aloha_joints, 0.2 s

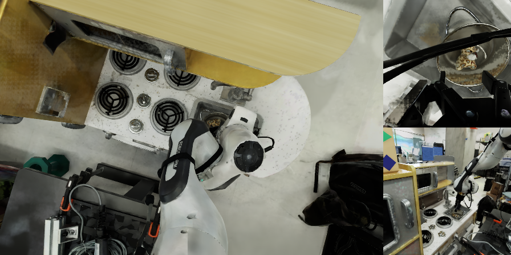R joints -30 64 10 -91 11 163 -76, 647 -219 25, 21 13 -97, -64 77 -4, 61. Camera 575 -135 887, 4 1 -100, 32 -95 0
[-0.519, 1.120, 0.174, -1.587, 0.186, 2.841, -1.329, 0.72]

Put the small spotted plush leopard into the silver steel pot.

[-0.565, 0.894, 0.196, -1.828, 0.202, 2.811, -1.324, 1.00]
